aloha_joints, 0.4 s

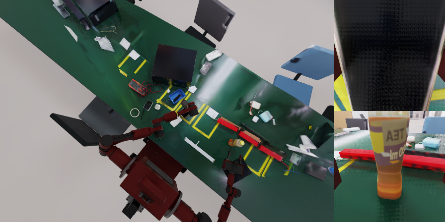R joints 108 -39 -107 -97 68 17 -14, 556 -440 133, 93 34 -13, 34 -94 -1, 92. L joints -146 -120 105 -36 5 95 -21, 639 113 39, 5 -1 -100, -19 -98 0, 83. Camera 288 94 1472, 15 12 -98, 62 -79 0
[-2.544, -2.101, 1.826, -0.636, 0.083, 1.650, -0.374, 0.91, 1.886, -0.683, -1.866, -1.686, 1.190, 0.296, -0.248, 1.00]

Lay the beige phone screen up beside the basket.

[-2.581, -2.127, 1.751, -0.540, 0.135, 1.594, -0.283, 0.46, 1.886, -0.683, -1.866, -1.686, 1.190, 0.296, -0.248, 1.00]
